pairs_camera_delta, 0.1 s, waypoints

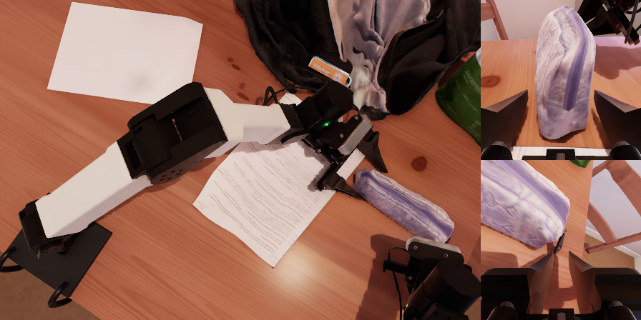R 367 175 697, 55 -32 77, 83 16 -53, 20. L 251 43 742, 73 68 12, -65 73 -20, 71. Camera 753, 0 -23 -97

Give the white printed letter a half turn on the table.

R: position x=+0 y=+0 z=+0 rotation rx=-0.1 ry=-0.1 rz=-0.2 | L: position x=+1 y=-1 z=-1 rotation rx=+0.3 ry=+0.4 rz=-0.4 grip=+1
